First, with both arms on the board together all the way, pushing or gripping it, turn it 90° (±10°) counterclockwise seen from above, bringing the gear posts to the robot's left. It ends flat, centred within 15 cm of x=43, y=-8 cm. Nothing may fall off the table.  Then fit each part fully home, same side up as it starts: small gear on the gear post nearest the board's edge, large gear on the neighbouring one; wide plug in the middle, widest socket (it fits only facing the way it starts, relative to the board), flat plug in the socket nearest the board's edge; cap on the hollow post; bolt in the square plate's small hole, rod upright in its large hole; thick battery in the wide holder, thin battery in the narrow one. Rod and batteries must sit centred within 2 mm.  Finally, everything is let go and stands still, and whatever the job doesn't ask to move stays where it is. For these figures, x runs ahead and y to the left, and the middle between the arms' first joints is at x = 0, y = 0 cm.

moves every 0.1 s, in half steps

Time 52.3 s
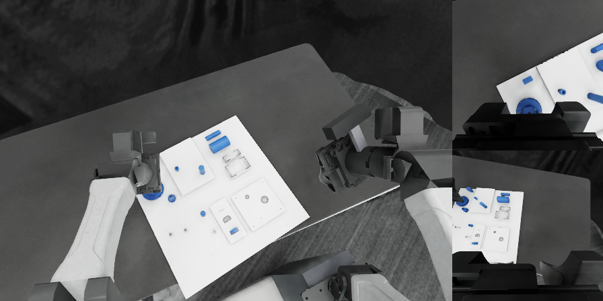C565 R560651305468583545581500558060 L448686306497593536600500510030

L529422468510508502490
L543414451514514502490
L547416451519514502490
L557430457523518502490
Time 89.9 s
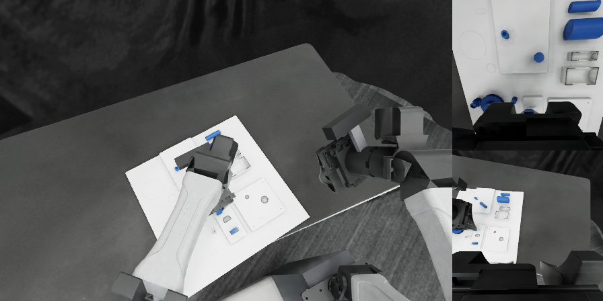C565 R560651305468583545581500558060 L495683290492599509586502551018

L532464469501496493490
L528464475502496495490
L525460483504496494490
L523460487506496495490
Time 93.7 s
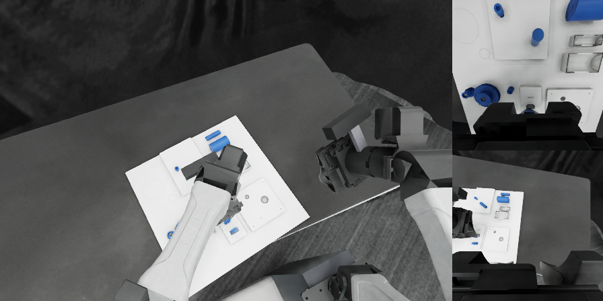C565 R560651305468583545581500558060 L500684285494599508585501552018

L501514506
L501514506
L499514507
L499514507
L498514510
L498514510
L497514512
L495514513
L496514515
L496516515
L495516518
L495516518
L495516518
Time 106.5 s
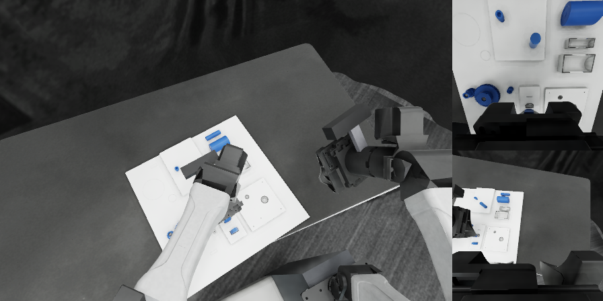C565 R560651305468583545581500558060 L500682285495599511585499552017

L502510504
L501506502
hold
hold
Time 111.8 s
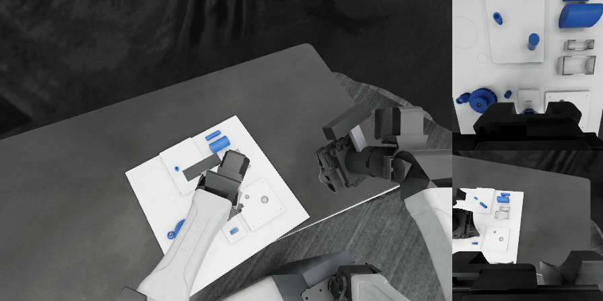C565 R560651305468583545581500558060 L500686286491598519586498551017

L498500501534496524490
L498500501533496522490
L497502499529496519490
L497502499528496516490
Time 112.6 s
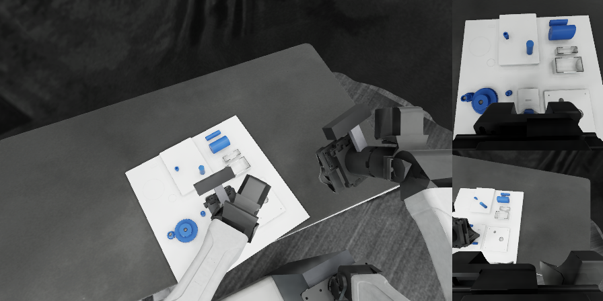C565 R560651305468583545581500558060 L500686286476588541587500550017

L497506495511494504490
L497506495507494501490
L500506496504494500490
L500506496504494498490
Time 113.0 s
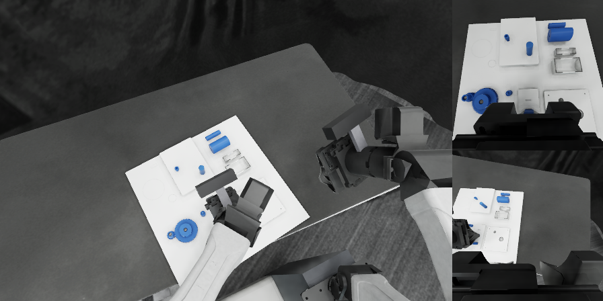C565 R560651305468583545581500558060 L500686286474586544587501550017

L499506494
L501506493
L501506493
L501506493
L502506495504496498514
L502506495504496498507
L500504496502496499528
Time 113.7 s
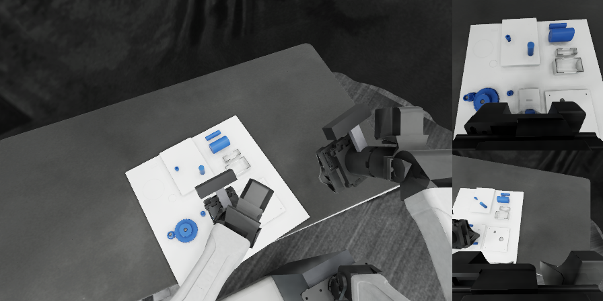C565 R560651305468583545581500558060 L500686285473586544587502550030

L504502498503496496519
L506500499502496495518
L518500509506498488500
L518500509506498488500
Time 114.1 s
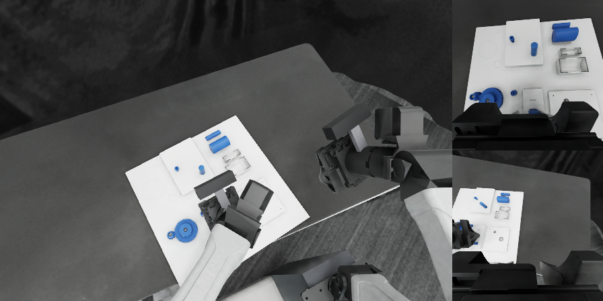C565 R560651305468583545581500558060 L498686284470585543586505550046

L518498509506498488500
L518492509506498488500
L519484511506498488500
L519468511506498488500
L519454511506498488500
L515444513503504488500
L509438509501510488500
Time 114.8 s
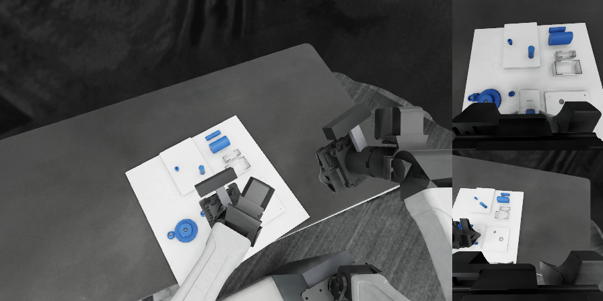C565 R560651305468583545581500558060 L499684286472585544587502550049

L494446501497524490500
L481452493494534492500
L477452493493544490500
L478450495497548488500
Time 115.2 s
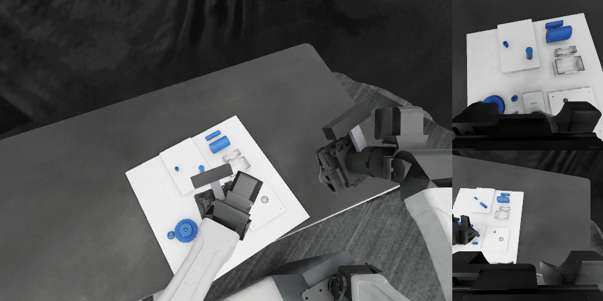C565 R560651305468583545581500558060 L495684287479589541592504538049

L483446497498552487495
L478450495498554492495
L470454492497554495484
L456458488496554500490
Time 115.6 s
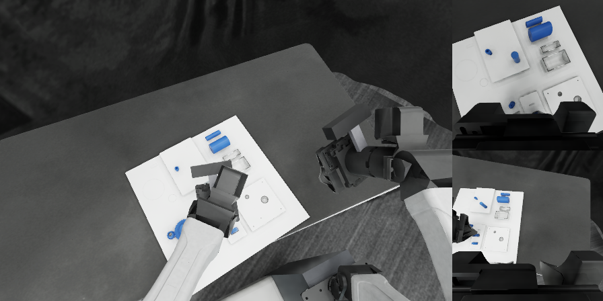C565 R560651305468583545581500558060 L496683289497591542599497514033

L448460485497552504487
L434464479495544509500
L463462478496540502500
L488458479496538497500
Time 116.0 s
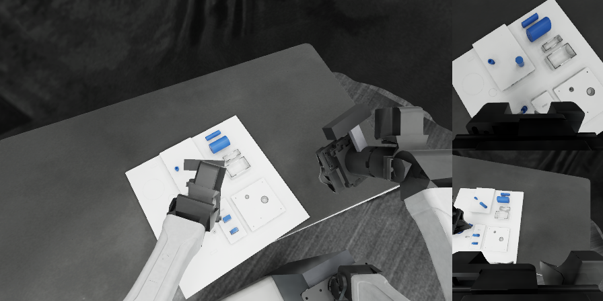C565 R560651305468583545581500558060 L487684289501592540600502495026

L491462478496536497500
L488462479496532497500
L489462481498524496500
L490462480498520496500
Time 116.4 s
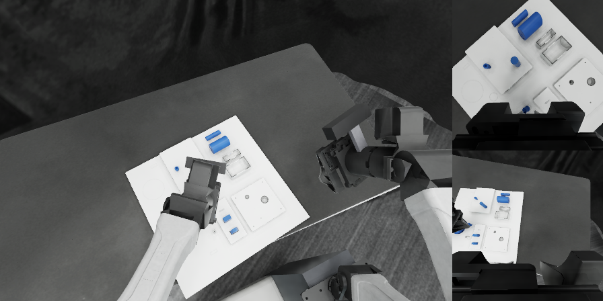C565 R560651305468583545581500558060 L485684289505593538598502482026

L495462480498520496500
L500462482500514496500
L501462484500510496500
L502460486502506495500
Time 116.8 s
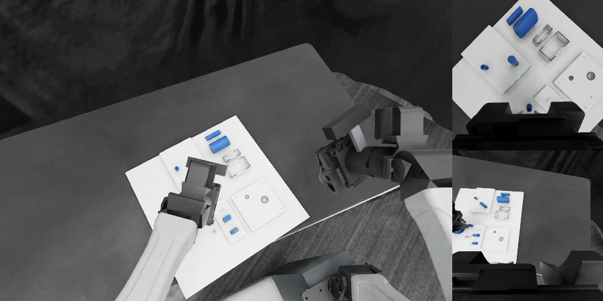C565 R560651305468583545581500558060 L484684288507593536597502476026

L502460486502504495500
L503460488502502495500
L503460488502502495500
L502460490504502494500
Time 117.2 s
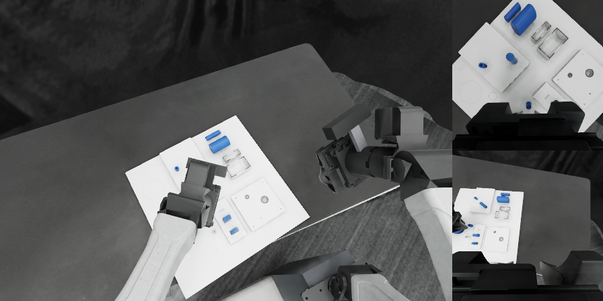C565 R560651305468583545581500558060 L484683287508594534597501475026

L503464496505500496500
L503474501
L504492503
L502500504
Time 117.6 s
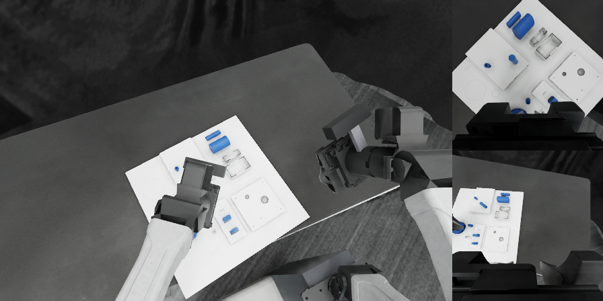C565 R560651305468583545581500558060 L484679286509593536597500475026

L503500505
L503502507
L503504505
L502506504
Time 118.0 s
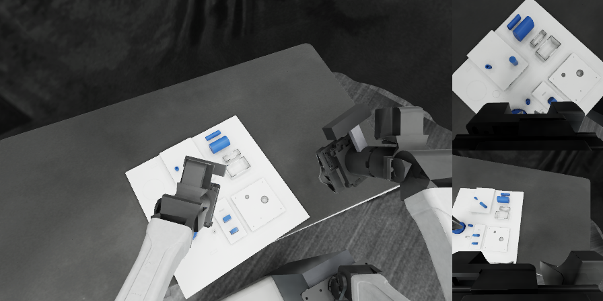C565 R560651305468583545581500558060 L484678286510593536597500475026

L501508502
L500508500
L500508500
L500508500
L500508500
L500508500
L500506500
L500506500
L500504500
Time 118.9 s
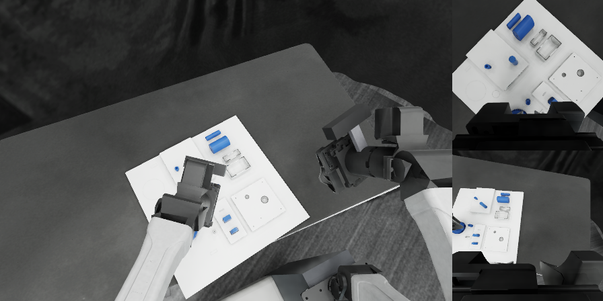C565 R560651305468583545581500558060 L484679286510593536597500475026

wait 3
L502506504
L501512506
L501522511
L502526514
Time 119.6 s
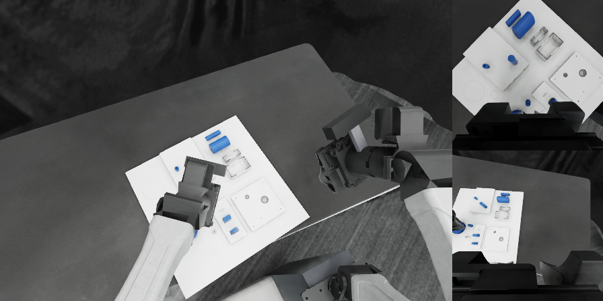C565 R560651305468583545581500558060 L484681287509593535597500475026

L502526517
L502524513
L500522509
L499522507
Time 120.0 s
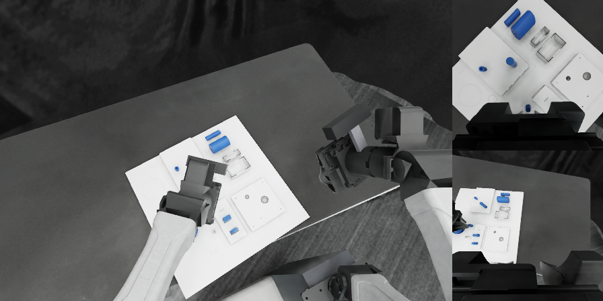C565 R560651305468583545581500558060 L485684289510593536597500475026

L499526503
L497528499
L495528494
L495522494
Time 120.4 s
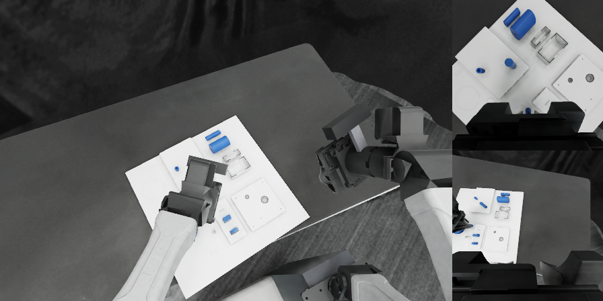C565 R560651305468583545581500558060 L485686290510593536597500475026

L497516493
L496512495
L495512494
L497512493
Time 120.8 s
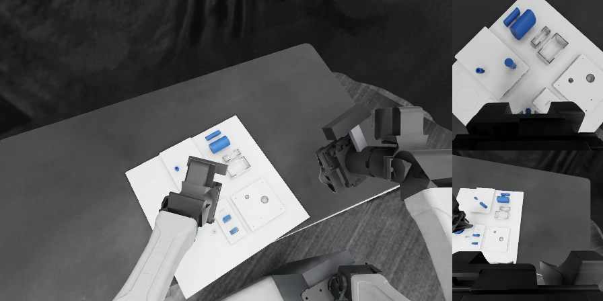C565 R560651305468583545581500558060 L485686290510592537597500475026

L497512493
L497510493
L496506495
L497504499500500500473
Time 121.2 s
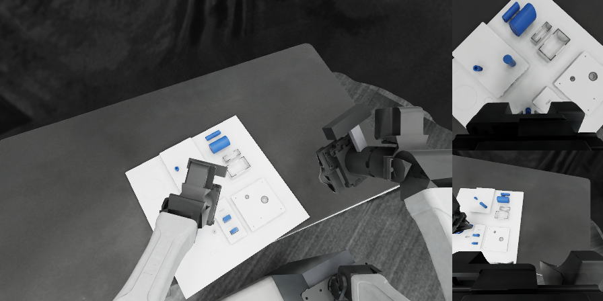C565 R560651305468583545581500558060 L485687289510593536597500475020

L498500501502500499473
L498500501502500499486
L498500501500500500490
L498500501500500500490
L498500501500500500490
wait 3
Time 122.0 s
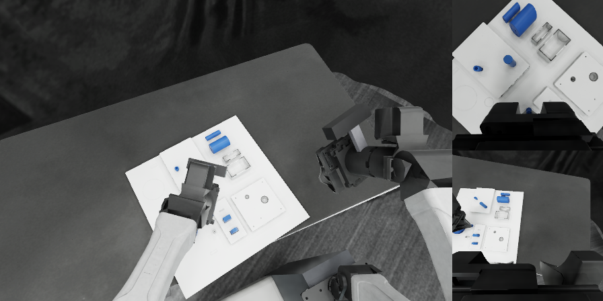C565 R560651305468583545581500558060 L485688289510593536597500475010

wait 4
L501496497
L501494497
L501482497
L501472497
L506454488504502498490
L512438479508506498490
L524432457518510496490
L531432445523514493490
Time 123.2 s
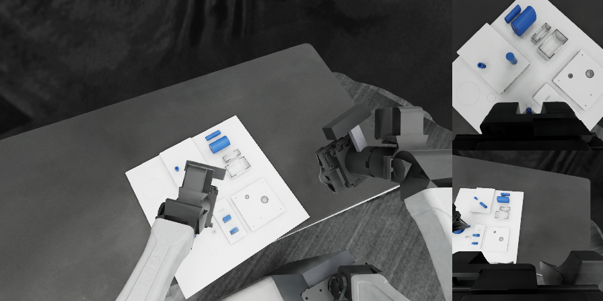C565 R560651305468583545581500558060 L484685285510592538597500475010

L536440450525516492490
L542456471527516491490
L540468485529514491490
L534474488525512492490
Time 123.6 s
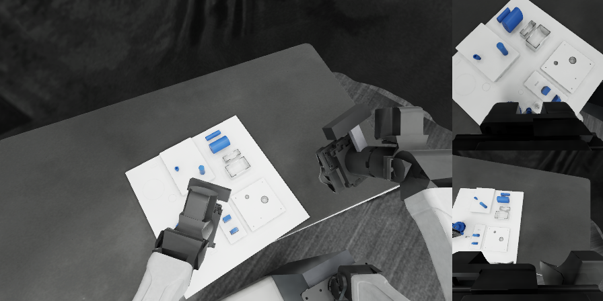C565 R560651305468583545581500558060 L487683276514589543595500470010

L532472493525512492490
L531464505523510493490
L529468508521508492490
L524472508519508493490
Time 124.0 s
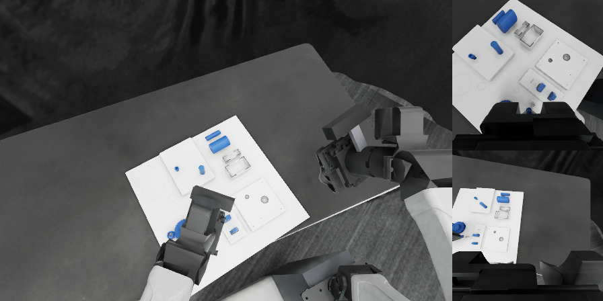C565 R560651305468583545581500558060 L489684275517587547594500467010

L522478505517506494490
L521480503515506495490
L521476507515506495490
L520470510515506495490
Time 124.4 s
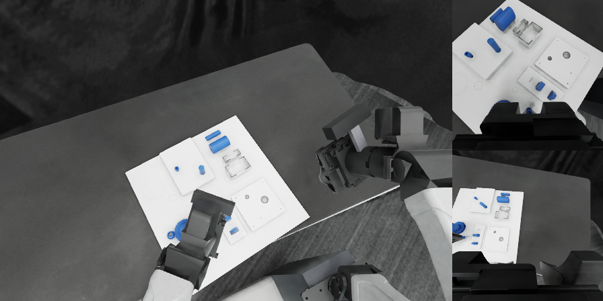C565 R560651305468583545581500558060 L489686274517586548594500467010

L519468511513506496490
L518466509513506496490
L517466507512506497490
L517468507512506497490
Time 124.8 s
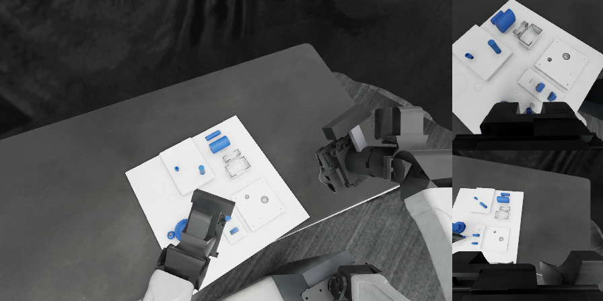C565 R560651305468583545581500558060 L489686274518585549594500466010

L516468506512506497490
L514472506510504497490
L509482505505502497490
L504494503
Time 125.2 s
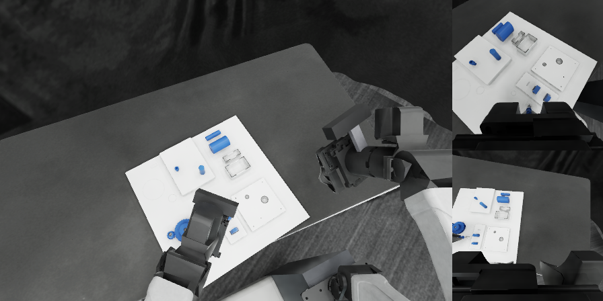C565 R560651305468583545581500558060 L491682275520583552594500465010

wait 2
L502502499
L503504501
L503508501
L503510501
L503512501
L504514500
L504514500
L502516499
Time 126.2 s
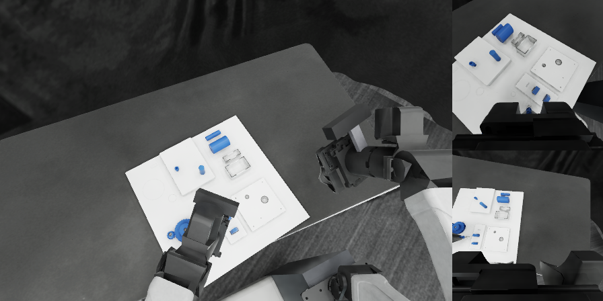C565 R560651305468583545581500558060 L492682276520582553593500464010

L502516499
L500516500
L501518502
L502518504
L503518505
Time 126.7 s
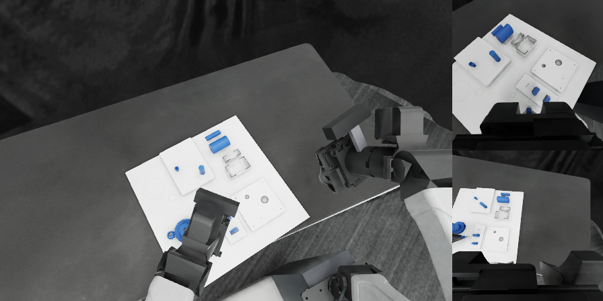C565 R560651305468583545581500558060 L492682276521582553593500464010

L503516505
L503514505
L503512507496500502490
L504512509493500503490
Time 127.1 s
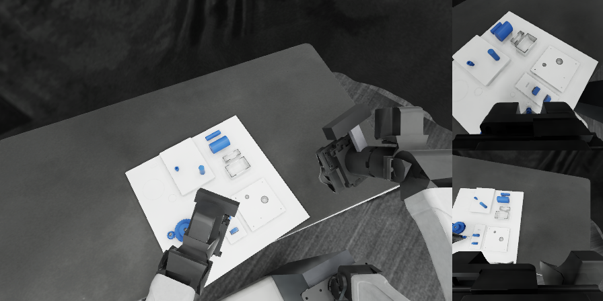C565 R560651305468583545581500558060 L492683276520583552593500464010

L504512509488500503490
L503510507483500506490
L500512500478500509490
L500512500476500509490
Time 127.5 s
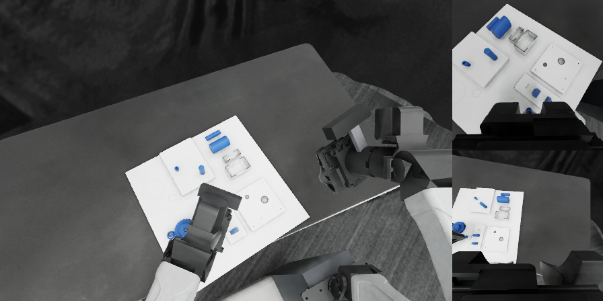C565 R560651305468583545581500558060 L493684277518587547593500464010

L500510500474500510490
L500508500478500509490
L500508500479500508490
L499506498487500506490
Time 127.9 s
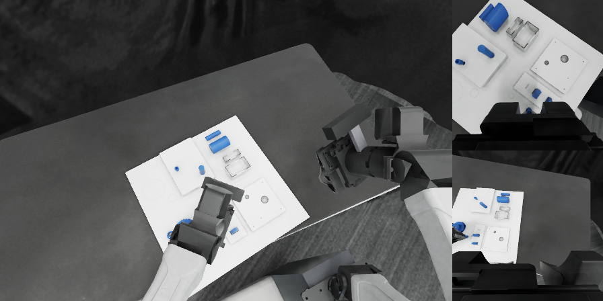C565 R560651305468583545581500558060 L493685277515591538593500464010

L499506498491500504490
L499506498495500503490
L500506500495500503490
L500506500495500503490
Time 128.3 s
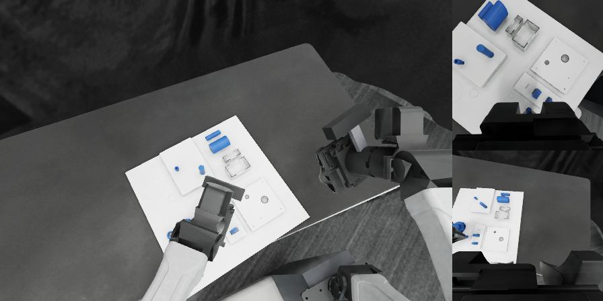C565 R560651305468583545581500558060 L493685277514592537593500464010

L499506498
L499506498
L499506498
L499506498
L499506498
L499506498
L499506498
L499506498
R494502505500496500500 L499506498498500501514
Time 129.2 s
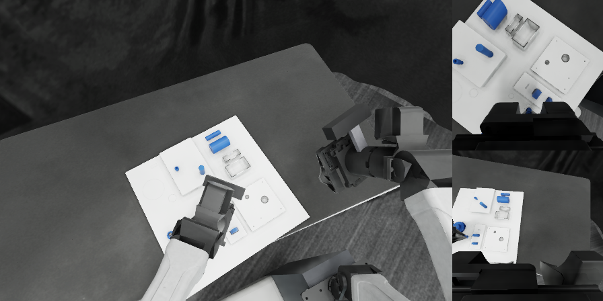C565 R560651305468583545581500558060 L493685277514592536593500464010

R486504509499492498500 L499504498
R468508520498480496500 L500504500498500501520
R452512530499470494500 L498494501
R439514543501460493500 L499486503504498498505
